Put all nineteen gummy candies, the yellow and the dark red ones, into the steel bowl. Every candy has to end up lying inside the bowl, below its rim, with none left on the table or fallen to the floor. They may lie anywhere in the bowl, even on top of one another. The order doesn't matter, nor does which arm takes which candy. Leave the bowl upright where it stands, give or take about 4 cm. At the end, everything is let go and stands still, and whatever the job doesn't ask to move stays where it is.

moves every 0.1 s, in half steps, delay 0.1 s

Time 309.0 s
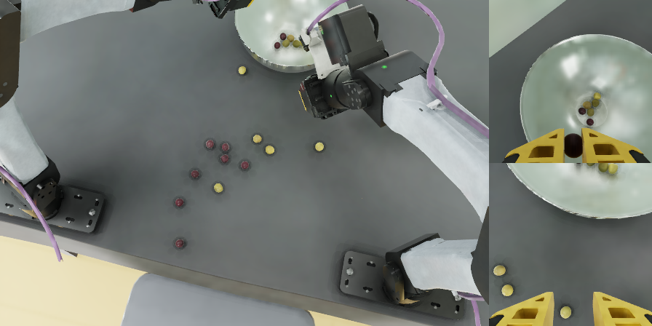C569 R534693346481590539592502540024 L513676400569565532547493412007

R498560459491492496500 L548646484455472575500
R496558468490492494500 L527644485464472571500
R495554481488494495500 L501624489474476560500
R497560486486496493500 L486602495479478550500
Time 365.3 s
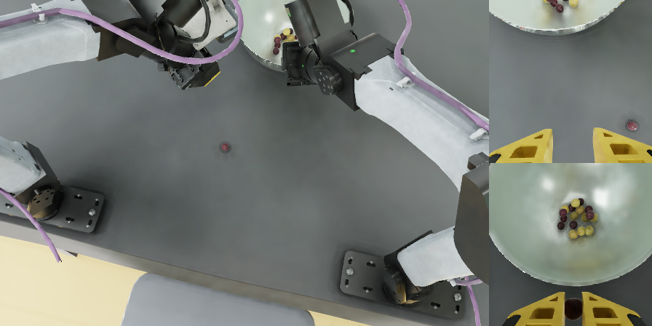C569 R526686368491583555599506509008 L488683362543587525553498415023

R480554595466468486500 L556566410496530509500
R466564587467464490500 L560576419493526514500
R455566569469464493500 L548586445492516518500
R452564557472466497500 L536582462492510518500
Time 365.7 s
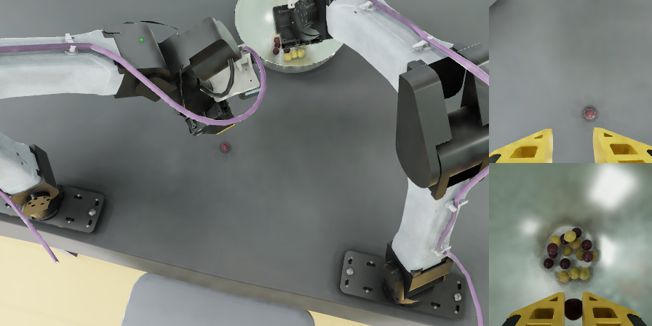C569 R523698386492591541598499520008 L497694345539591512534498406023

R462548536479472499500 L523566486495502514500
R468534522482476500500 L514556499497496511500
R482516502486484501500 L512542505498494507500
R489504497488488503500 L509534504499494506500
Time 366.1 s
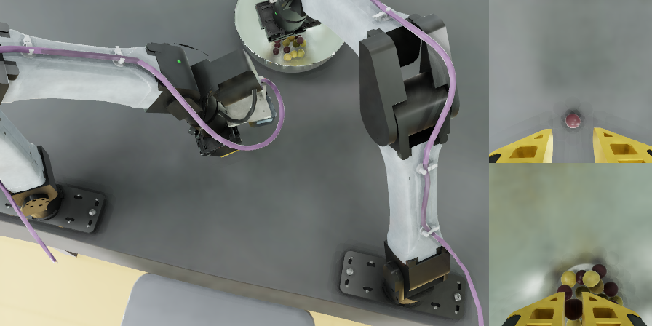C569 R518707392491594534596498529008 L497704343530595508532498405023

R496498491490492502500 L512520505500494502500
R496494493493492504500 L512512505
R497494495493492504500 L512506505501494498500
R497494495493494504500 L512506505501494498500
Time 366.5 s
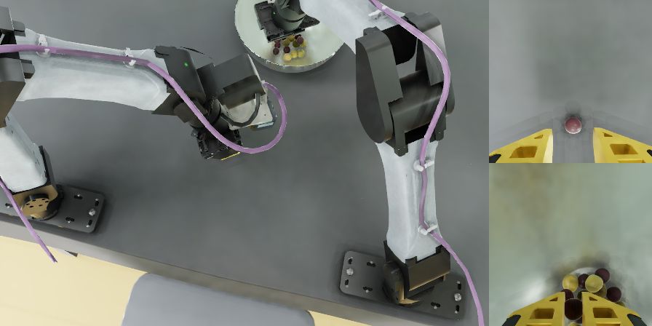C569 R518707392492594533595498530008 L497706343528596507532498405023

R497494495493494504500 L512506505
R495494495493494504500 L512506505
R497496495495494503500 L509506504
R497498495495496503500 L507504504
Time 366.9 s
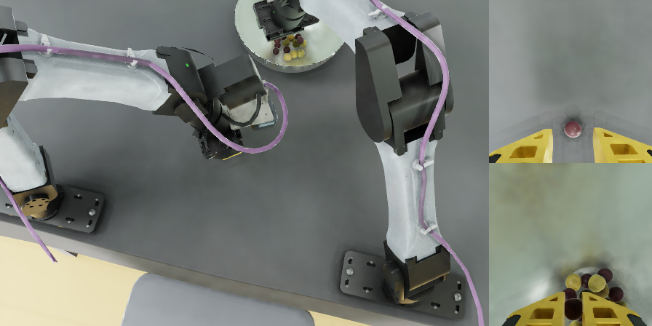C569 R517706392490595531595500532008 L498707343528596507533497406023

R501500496 L505500505
L503498503
R504500501
R505500503
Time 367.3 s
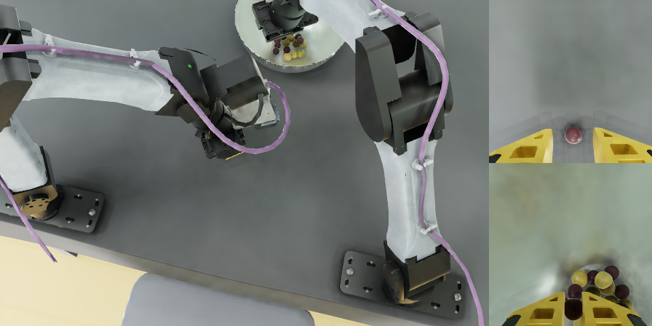C569 R517706391488595529594501534008 L499706343529595508535498406023

R503500503
hold
hold
hold
R500492502504502501517 L493512496497502505500
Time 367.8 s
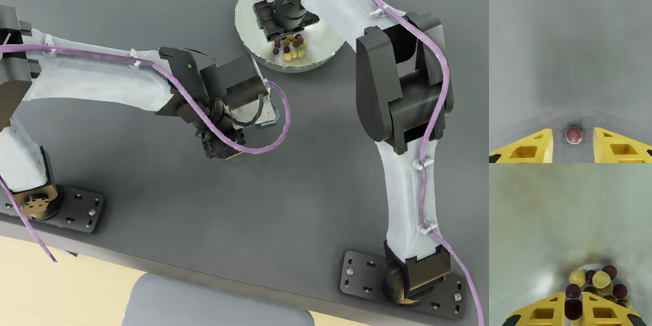C569 R517706391488595529594501534008 L499706344529595509535498406023

R499482504504502501517 L488524493496502509500
R506464499507502502511 L485534491495502514500
R515446492509502504500 L483538490495502514500
R534416477513504503500 L482536492495502514500
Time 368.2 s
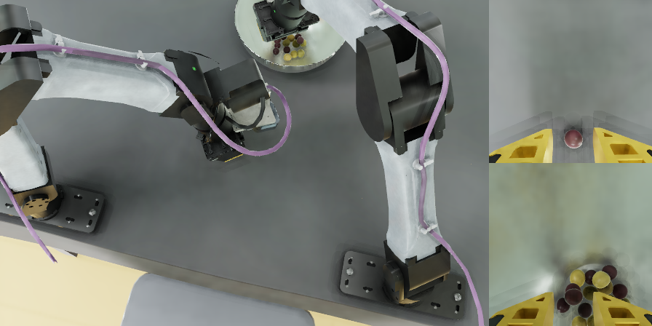C569 R518706391488595529594501533024 L498711343524597507534498406023

R552388460516506504500 L482532494495502512500
R574364441518510506500 L482530494497500511500
R588356431520512505500 L482530494497500511500
R605378414516516504500 L482530494497500511495
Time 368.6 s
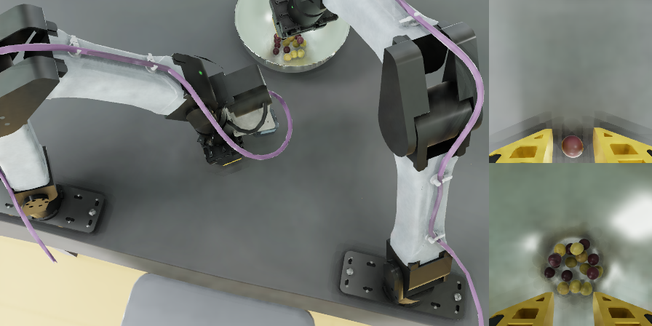C569 R527691385488593535596502528024 L497713343522597506534498406023

R614404404511518501500 L480532493495500514495
R624436391506522501517 L480530495497500511493
R626456386504524499517 L479528497497500511493
R624472383502526500526 L479518499498498507493
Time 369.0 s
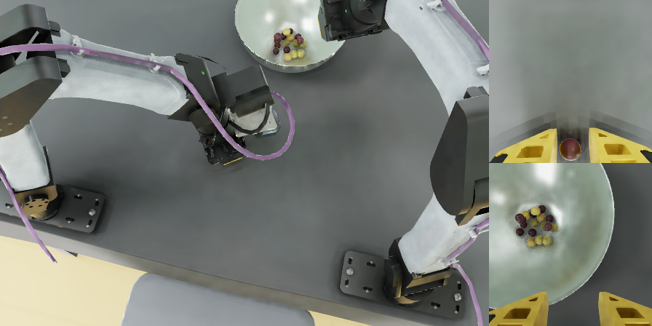C569 R547680371492591540599501515040 L498713342522597506534498406014

R616482387502528500517 L480506503499498502494
R600492395502526500525 L490474517503494495495
R587500402502524500517 L501444531505492486495
R559502424502518500526 L516404556509486477495
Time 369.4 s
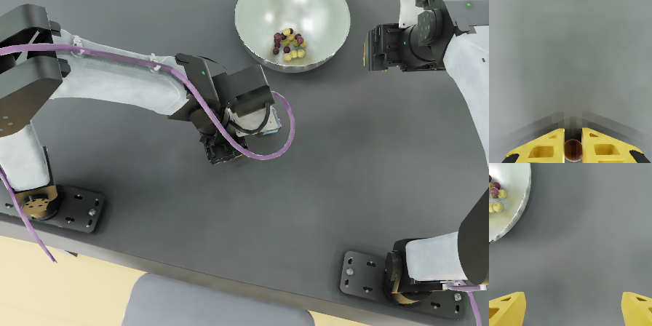C569 R565678356500591541600501498073 L498712343523597506534498406007

R539502441502512500517 L530370579511482470495
R514500464502504500509 L540356595512478472495
R504500474 L535364601509478479506
R497500480 L528396604504478493500
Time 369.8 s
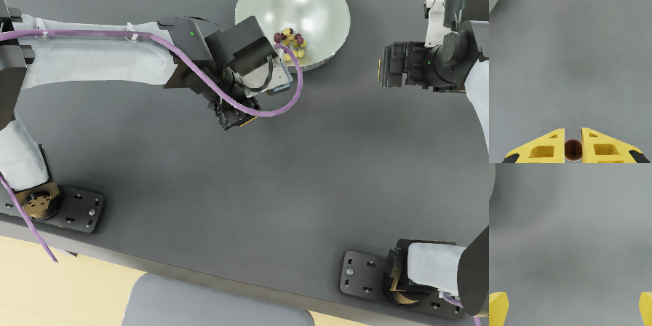C569 R570678351503591540600501492090 L508690358540590517544498410007

R498500482 L524426605499478502500
R498500482 L522484606492480516500
R498498482 L517524603485482524500
R497496486 L508564593481484530500
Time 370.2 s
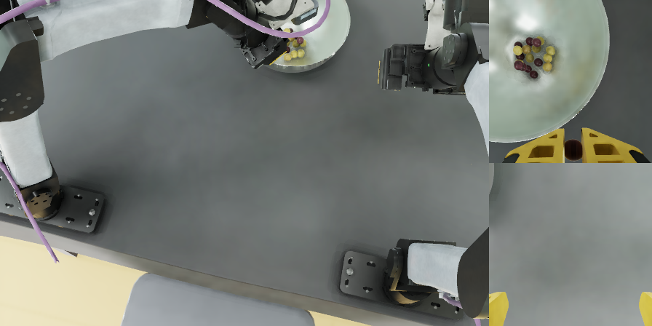C569 R570679350503591540600501492090 L518679378541588523554498416007

R499496494 L504584583479486532500
L497600563477488532500
L493606547477492532500
L484592527480494528500
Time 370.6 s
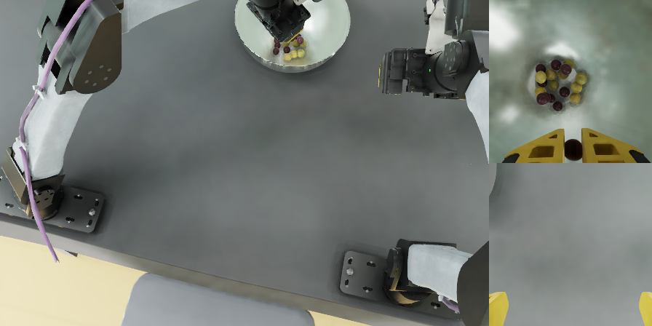C569 R570678349503591541600501492090 L523693392529594519560498420007

L477576516483496523500
L472548505488496517500
L473530500491498513500
L475518500492498510500
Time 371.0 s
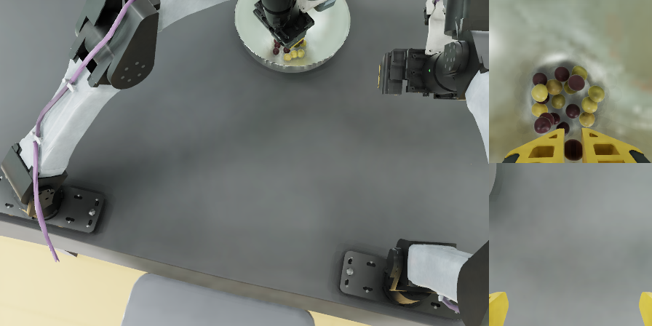C569 R570678348502591541600501492090 L524702394523596515561498420007

L475514500492498510500
L475514500494498510500
L475518500492498510500
L473518498492498510500
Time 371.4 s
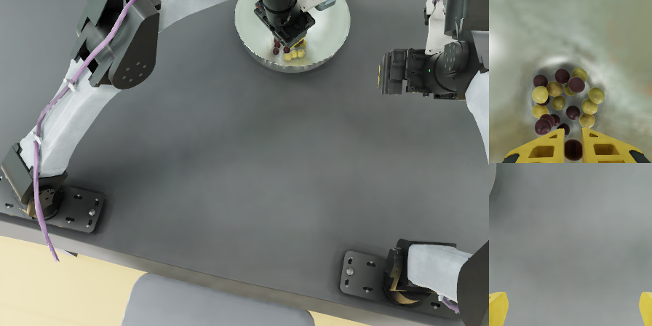C569 R570678348502591541600501492090 L524701394523596515561498420007

L475518498492498510500
L477516499494498508500
L483510498495498505500
L491506498
